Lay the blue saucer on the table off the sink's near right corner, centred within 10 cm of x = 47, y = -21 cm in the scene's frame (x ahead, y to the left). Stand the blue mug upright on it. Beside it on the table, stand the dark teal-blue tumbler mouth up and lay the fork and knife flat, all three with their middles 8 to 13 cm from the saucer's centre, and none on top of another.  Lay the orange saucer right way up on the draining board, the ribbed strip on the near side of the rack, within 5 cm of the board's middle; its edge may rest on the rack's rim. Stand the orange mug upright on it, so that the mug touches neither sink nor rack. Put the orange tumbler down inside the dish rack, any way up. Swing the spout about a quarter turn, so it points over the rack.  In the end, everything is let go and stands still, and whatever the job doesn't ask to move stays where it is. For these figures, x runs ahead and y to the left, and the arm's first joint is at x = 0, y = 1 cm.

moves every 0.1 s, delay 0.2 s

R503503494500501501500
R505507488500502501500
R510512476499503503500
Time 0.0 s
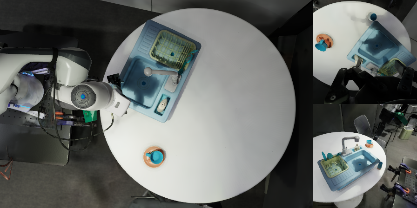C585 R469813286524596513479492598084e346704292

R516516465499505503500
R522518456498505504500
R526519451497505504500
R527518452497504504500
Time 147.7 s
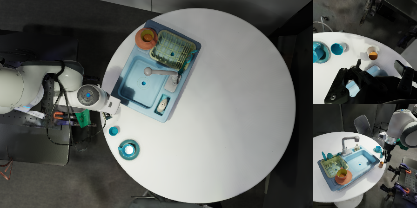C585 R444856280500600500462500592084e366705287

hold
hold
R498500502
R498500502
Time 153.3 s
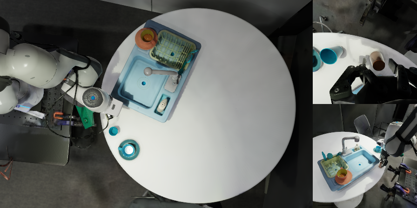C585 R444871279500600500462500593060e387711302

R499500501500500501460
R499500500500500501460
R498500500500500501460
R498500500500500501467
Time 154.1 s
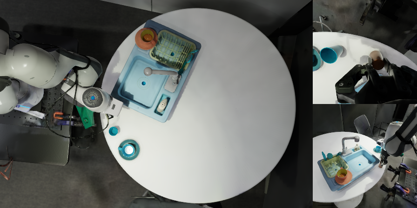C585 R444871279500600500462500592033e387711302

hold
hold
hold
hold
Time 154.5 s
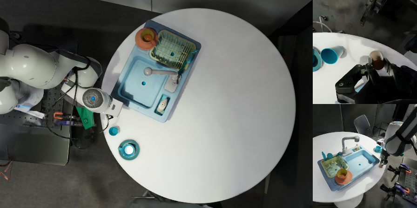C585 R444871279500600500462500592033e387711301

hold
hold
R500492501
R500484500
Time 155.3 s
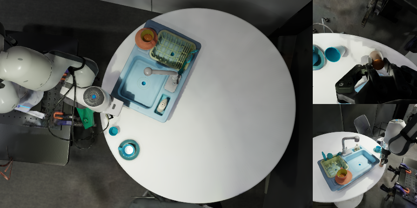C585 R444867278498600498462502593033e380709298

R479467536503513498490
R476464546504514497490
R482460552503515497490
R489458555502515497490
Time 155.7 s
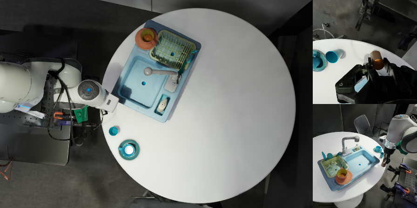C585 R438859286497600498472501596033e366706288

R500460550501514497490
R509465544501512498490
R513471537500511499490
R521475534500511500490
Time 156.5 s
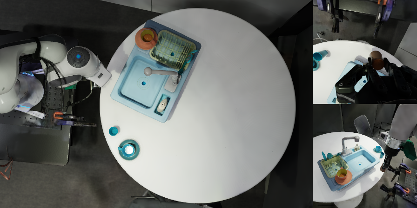C585 R440841312501600501495499600033e350705282

R537490525499507502490
R543490528499508502490
R536493524498506502490
R539495524498506503490
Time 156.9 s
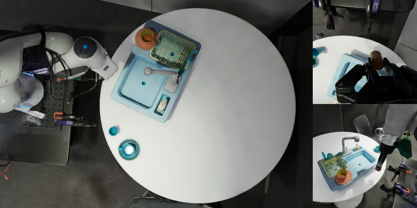C585 R448836318502600502502498600033e354705286

R542496524498506503490
R548494526499507503490
R540497523499505502490
R542499523499506502490
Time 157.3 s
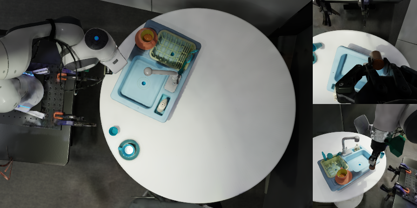C585 R458832323502600501508499600033e361704291

R544501524499506502490
R549500526499507503490
R541501523499505503490
R544503523499505503490
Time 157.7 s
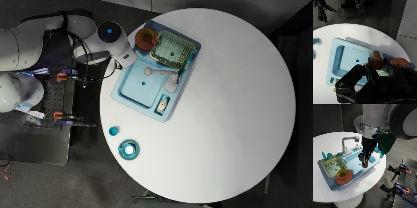C585 R469830327502600500515499599033e368705297

R546505524500506502490
R551505525500506502490
R542507522500505502490
R544510522500505503490
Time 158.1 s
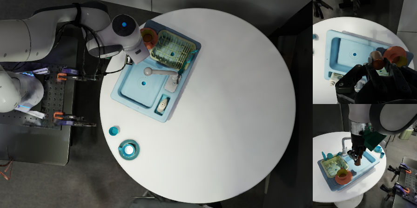C585 R480828331502600500520500598033e376707303

R547512522501506503490
R553512523501506503490
R544513519501505502490
R545518518501505502490
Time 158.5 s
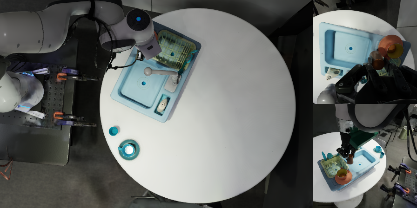C585 R491827335502600499526500597033e384711309

R546523518501506502490
R544523518501506503490
R542530517501506503490
R538536517502507503490
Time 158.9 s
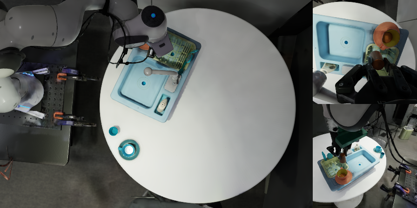C585 R501829336502600498532501595033e392716315

R530546516502506502490
R522553515502504502490
R516555514503502502490
R513553514503501501490
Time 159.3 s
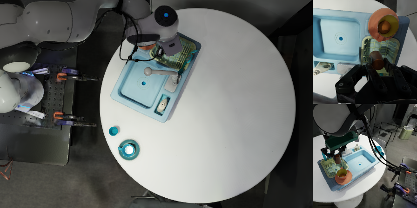C585 R508837338501600497537502593033e400723319

R512542513503501501490
R511537512503500500490
R510532512504500500490
R509530512504500500490
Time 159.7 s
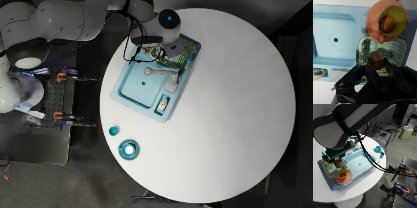C585 R509848338499600496539504592033e405727322

R508529512504500500490
R508526512504499500490
R508525512504499500490
R508525512504499500490
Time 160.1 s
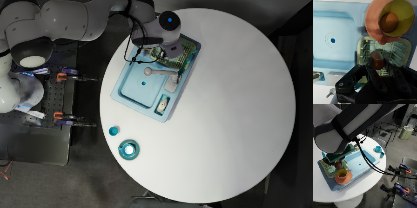C585 R510852338500600496539504592033e406729323

R508525511504499500490
R508525511504499500490
R508522511504499500490
R508520511505499500490
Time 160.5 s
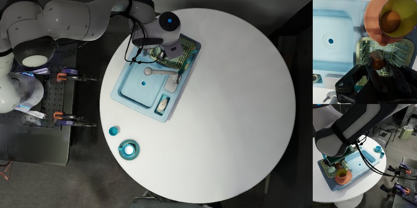C585 R510855338500600496539504592033e407731324

R508517511505499500490
R507516511504499500490
R507515511504498500490
R507515511504498500490
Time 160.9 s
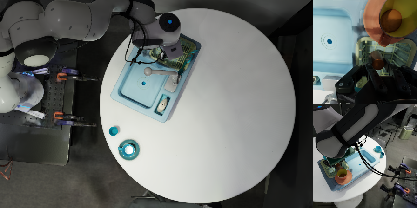C585 R510856338500600496540504592033e408732324

R506514509503498500490
R505511505
R503506502
R502501501
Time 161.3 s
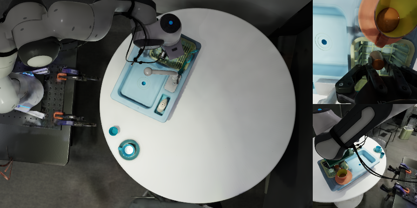C585 R511859341500600499539501592033e410733324

hold
R498499500
R498499500
R498499500
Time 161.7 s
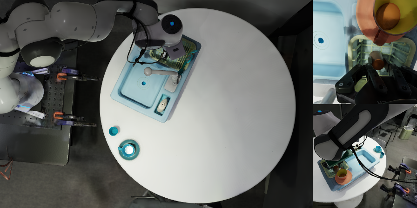C585 R512860341500600500538500592033e411734324

R498499500
R498499500
R498499500
R498499500
R498499500
R498499500
R498499500
R498499500
R498499500
R498499500
R498499500
R498499500500500500517
R498499500500500500517
R498499500500500500517
R498499500500500500511
R498499499
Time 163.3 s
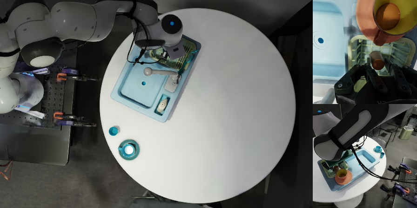C585 R512860341500600500538500592047e411734324

R498499499
R498498499
R499498499
hold
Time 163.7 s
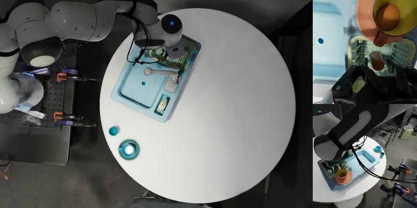C585 R512860341500600500538500592050e410734324

hold
hold
hold
hold
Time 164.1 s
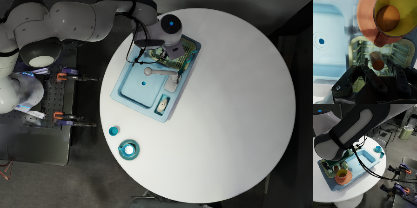C585 R511859341500600500538500592050e410733324

hold
R501493500
R501485500
R501473500
R500463498
R498464497
R498469497498501500500
R499477496495502498500
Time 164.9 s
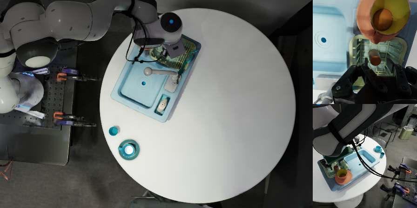C585 R512851342501600501538498592050e408731323

R500485495493503496500
R503487496490506493500
R508485497488508489500
R517482499486510485500
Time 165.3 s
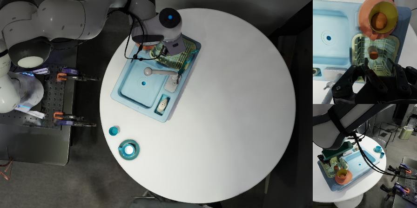C585 R513845342504600498539500592050e404728324

R523480500485511482500
R529481500484512481500
R533483500483512480500
R538487499483512479500
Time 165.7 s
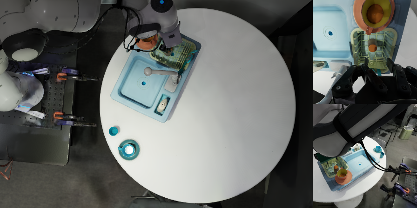C585 R517839342518597484548506588050e400727328

R542492499483512479500
R538496500486509484500
R539498500487508485500
R538498499487507485500
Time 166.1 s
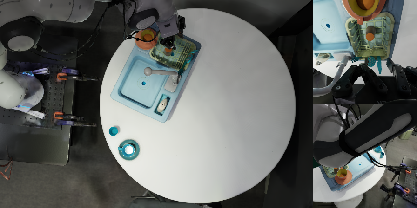C585 R524835342531590469558508581050e398729335

R537498498487506485500
R531499501489505487500
R528500502490504489500
R526501501491504489500
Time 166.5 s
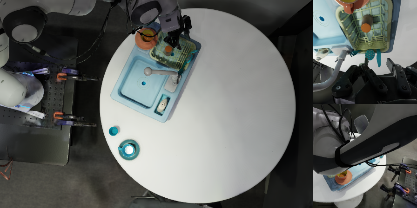C585 R530835341537583459564509576050e399735342

R525501499491503489500
R523501499491503490500
R522502500492503490500
R521503501492503490500
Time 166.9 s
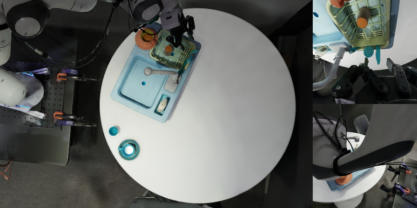C585 R533836340541578453567509573050e399740346

R518502502493502492500
R516501503494501493500
R515499504495500495500
R514498504496499495500
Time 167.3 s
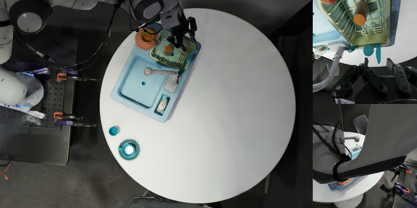C585 R535837339543574449570509571050e399743348

R513498504497499496500
R512498504497499496500
R510500504497500497500
R508501503498500498500
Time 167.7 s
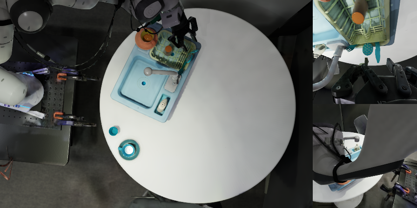C585 R536836339544573448570509571050e400744349

R505501501
R502500499
R500499498
R499499498
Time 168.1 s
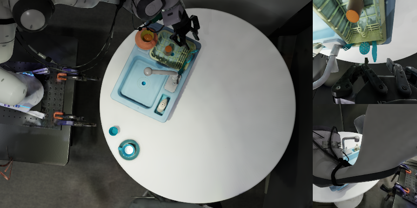C585 R538837340546571446570508571050e400747350

R499499498
R498500499
R498500499
R497500500
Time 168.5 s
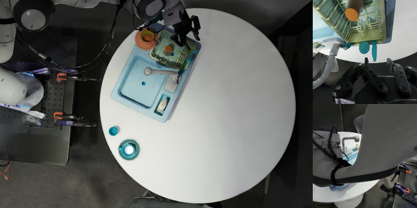C585 R539836340546570446570508571050e401747350

R497500501
R497500501
R497500501
R498500502
R498500502
R498500502
R498500501
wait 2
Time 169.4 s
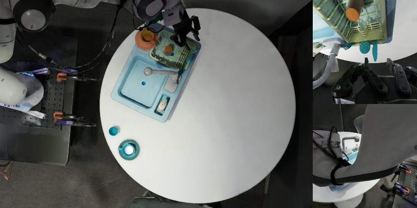C585 R539836340546571446570508571050e401747350

hold
hold
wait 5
R500501501499503500479
R501502501498506501479
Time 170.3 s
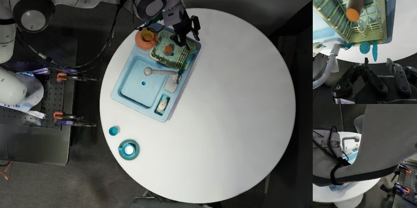C585 R538836340546571446570509571050e401747350

R503502503497511501481
R507503506496515501490
R512506507496517500500
R516511507495517499500
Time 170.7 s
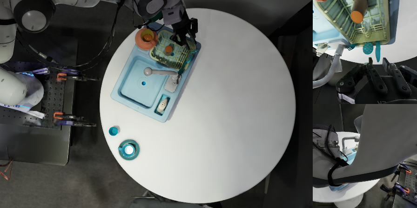C585 R536835339538571441575513565029e402748350

R519517504495515498500
R519520502495513497500
R519523500496509497500
R517523499497506497500
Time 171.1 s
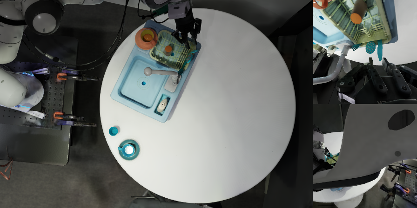C585 R537836338527570434583518552029e408756349

R515521499498503497500
R512519500499502496500
R509517501500502496500
R508516503500502496500
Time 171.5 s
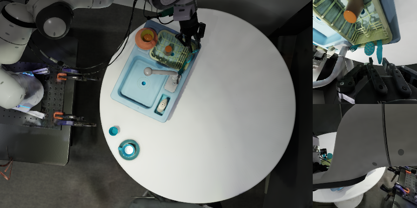C585 R540840335524568431585519549029e412762348

R509516503500501496500
R510516502500501496500
R510515503500501496500
R510514505501500496500
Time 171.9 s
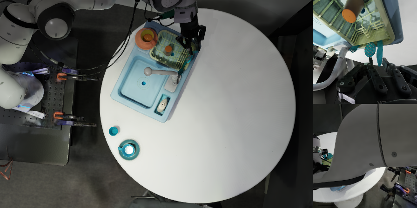C585 R540841333523568430585520548029e413764348

R510512507501500496500
R509511509501500496500
R509511509500500496500
R508511509500500496500
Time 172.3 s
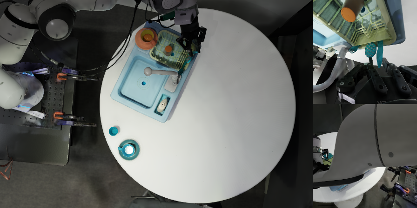C585 R540842332523568430586520548029e413765348

R508510507500500496500
R506507503
R505502500
R503498498
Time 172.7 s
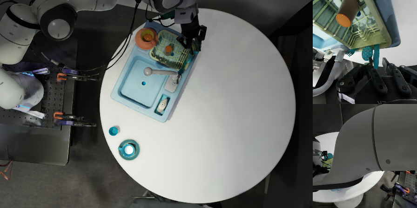C585 R542845335525568431586517548029e414767348

R502496498
R500496499
R499498500
R498499500
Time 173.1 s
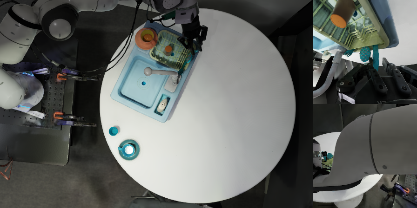C585 R543845334526567431586516548029e414768348

R497500500
R497500500
R497500500
R497500500
R497500500
R497500500
R497500500
R498500500
R498500500
R498500499
R498500499
R498500499
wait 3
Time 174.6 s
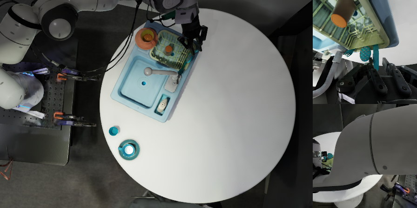C585 R543845334526567431586516548029e414768348

R500498500
R500498500500500501471
R500498500500500501471
R499499500500500501473
R499500500500500501482
R499501500500500501486
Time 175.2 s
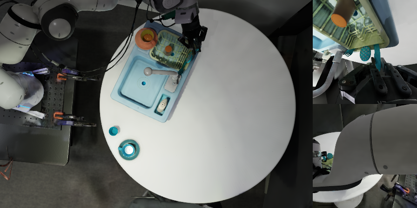C585 R543844334525567431586516548014e414768348

R499501500500500500486
R499501500500500500486
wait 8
R501493499
R502486499
R504474498
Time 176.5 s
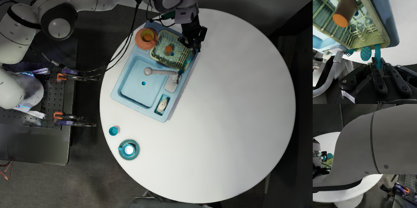C585 R542845334525568431586517548014e414767348

R505464497
R505456496
R506452496
R506457496500498503490
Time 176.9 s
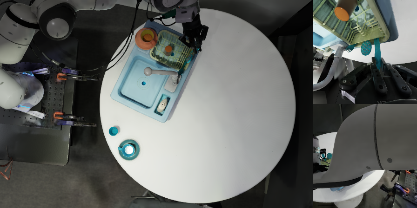C585 R543837334526568431586516548014e413764347

R506463496501496504490
R507469491503494507490
R508472484505492509490
R508476471507490511490
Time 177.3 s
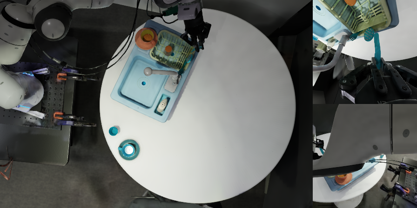C585 R544826333526569433584518551014e413759345

R507479461508489513490
R506485467508490510490
R503492466509490510490
R501497465509489510490
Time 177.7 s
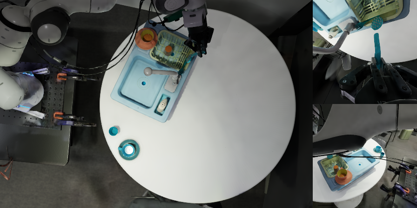C585 R546819322523575438577525559014e413753341

R499500461509488510490
R500500472507491507490
R498502470507491507490
R496503469508491507490
